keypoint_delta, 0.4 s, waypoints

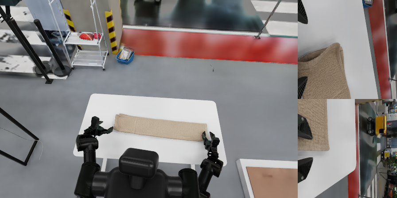R 512 1338 604, 11 35 93, 99 0 -12, 38. L -298 1295 654, 43 59 68, 87 -7 -48, 96. Camera 1370, 2 82 57, 100 -2 0

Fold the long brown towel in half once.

R499513500504501499495502501
